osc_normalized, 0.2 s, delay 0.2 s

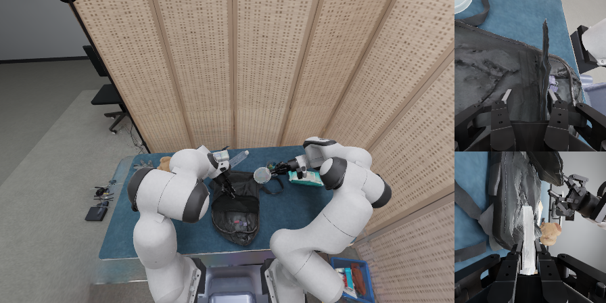R 519 -251 133, -13 94 -32, -5 31 95, 13. L 373 -1 137, -38 -54 -75, -91 5 42, 44. Camera -114 -11 1091, 64 3 -77, 1 -100 -3

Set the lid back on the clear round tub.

[0.092, -0.075, -0.008, 0.017, 0.012, -0.015, 1.00, 0.000, 0.000, 0.000, 0.000, 0.000, 0.000, -0.03]
